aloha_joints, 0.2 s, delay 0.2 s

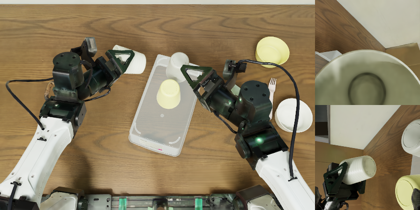R joints 18 59 38 6 -26 68, 318 -73 273, 69 68 -24, 1 -34 -94, 92. L joints -9 76 47 7 33 -58, 384 100 242, 69 -64 -34, 0 -46 89, 74. Camera 35 16 889, 32 -1 -95, 0 -100 1
[-0.157, 1.326, 0.825, 0.119, 0.570, -1.008, 0.80, 0.316, 1.033, 0.670, 0.111, -0.462, 1.183, 0.99]

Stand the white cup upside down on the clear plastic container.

[-0.273, 1.284, 0.716, 0.391, 0.554, -1.354, 0.76, 0.281, 1.056, 0.579, 0.356, -0.565, 1.397, 1.00]
